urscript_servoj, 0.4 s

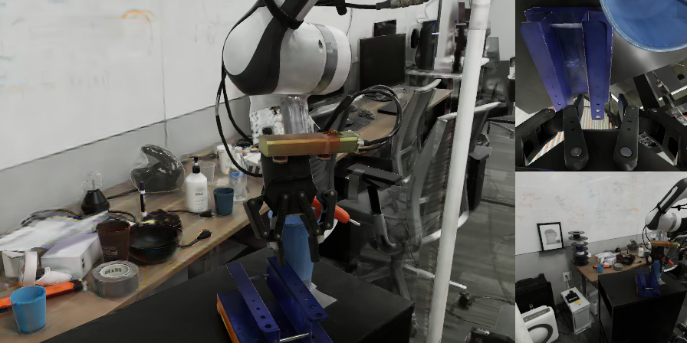R joints 2 22 -12 -122 19 120 18, 472 -36 121, -31 28 -91, -67 -74 0, 48. Camera 146 630 493, 48 -82 -31, -86 -51 0
servoj([0.0329, 0.3829, -0.2166, -2.1250, 0.3399, 2.1010, 0.3086])
rq_move(115)

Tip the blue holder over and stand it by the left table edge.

servoj([0.0250, 0.4737, -0.1936, -2.1244, 0.3827, 2.1791, 0.2725])
rq_move(114)
